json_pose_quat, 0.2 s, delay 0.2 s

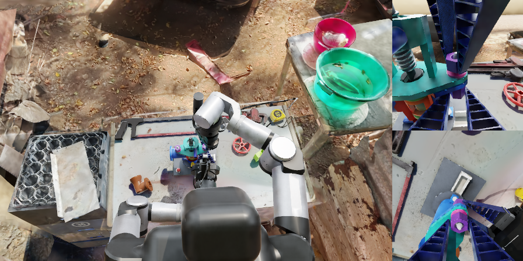R 440 -33 189, -1 1 -100, -87 -48 1, 32. L 430 -32 138, 98 -7 -18, -7 -100 0, 25. Camera 18 17 1204, 44 -1 -90, -6 -100 -2
{"right": {"position": [0.440, -0.033, 0.189], "rotation": [0.000, 0.862, -0.508, -0.007], "gripper": 0.032}, "left": {"position": [0.430, -0.032, 0.138], "rotation": [0.022, 0.766, -0.026, 0.642], "gripper": 0.025}}

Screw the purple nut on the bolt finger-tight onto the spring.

{"right": {"position": [0.440, -0.034, 0.190], "rotation": [-0.001, 0.862, -0.508, -0.007], "gripper": 0.012}, "left": {"rotation": [0.022, 0.766, -0.026, 0.643], "gripper": 0.010}}
